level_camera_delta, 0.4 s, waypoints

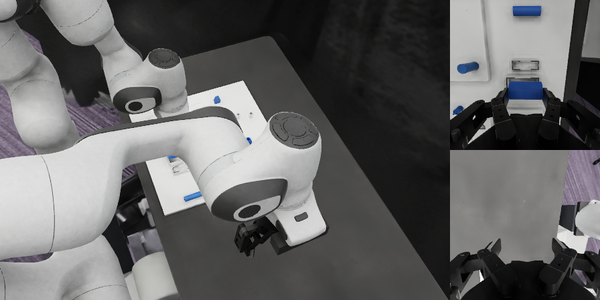R 85 832 399, -2 100 -3, -91 -3 -42, 85. L -138 1074 808, 0 100 0, -93 0 -36, 55. Camera 1140, 0 80 59, 100 0 0

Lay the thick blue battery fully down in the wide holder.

L513511504500499500460
